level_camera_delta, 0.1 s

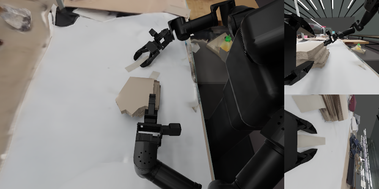R -31 882 796, -73 42 -54, -59 1 81, 62. L 42 794 477, 9 31 95, -3 95 -31, 94. Camera 894, -1 84 54, 100 1 0

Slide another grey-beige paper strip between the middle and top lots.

R500501500500500500459 L502501502500500500500
